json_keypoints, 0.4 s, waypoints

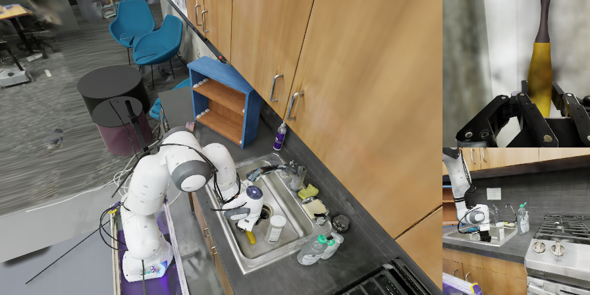R -25 -444 19, 0 0 -100, 0 -100 0, 32. Camera -446 -138 1160, 64 -25 -73, -36 -93 0
{"arm": {"points": [-24.4, -443.5, 139.3, -25.0, -417.8, 19.3, -24.9, -469.7, 19.4]}}

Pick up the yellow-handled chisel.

{"arm": {"points": [-26.9, -442.0, 166.5, -29.1, -431.9, 46.5, -28.1, -452.3, 46.5]}}
